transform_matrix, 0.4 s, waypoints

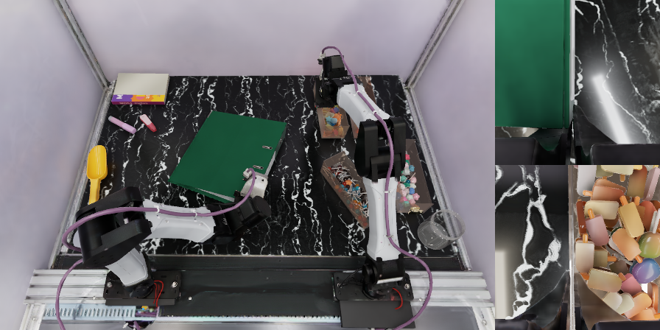R 595 -221 62, 64 4 -76, 4 -100 -2, 2. L 209 16 42, 72 -27 -64, -36 -93 -1, 2. Camera -176 9 949, 51 2 -86, 1 -100 -2
right matrix: 0.764 0.036 0.644 0.595 0.014 -0.999 0.040 -0.221 0.645 -0.022 -0.764 0.062; gripper: 0.002
left matrix: 0.593 -0.363 0.718 0.209 -0.242 -0.932 -0.272 0.016 0.768 -0.012 -0.640 0.042; gripper: 0.002

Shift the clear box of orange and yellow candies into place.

right matrix: 0.757 0.009 0.653 0.597 0.008 -1.000 0.005 -0.229 0.653 0.001 -0.757 0.063; gripper: 0.000
left matrix: 0.579 -0.366 0.729 0.212 -0.244 -0.931 -0.273 0.015 0.778 -0.020 -0.628 0.046; gripper: 0.000
